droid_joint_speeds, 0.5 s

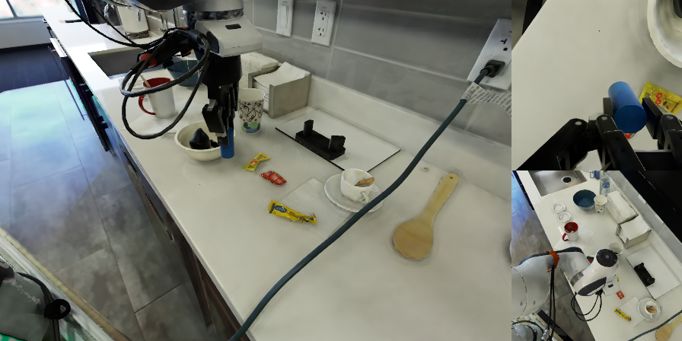R joints -10 -10 -7 -148 -2 139 57, 418 -126 129, 1 1 -100, 95 32 1, 30. Camera 80 -399 393, 66 40 -64, 51 -86 0

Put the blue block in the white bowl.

[0.09, 0.10, 0.18, 0.18, 0.04, -0.09, 0.72, 1.00]
